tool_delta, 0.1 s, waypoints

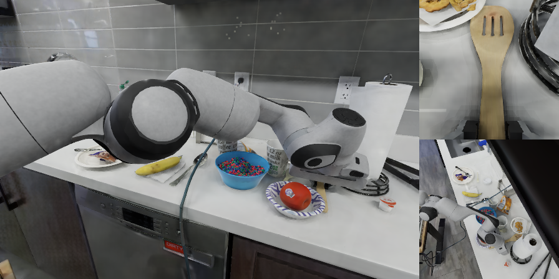R 359 385 566, 16 91 39, 92 0 -38, 23. Camera 400, 1 38 92, 100 -1 0

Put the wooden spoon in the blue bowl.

R492517486503494492489
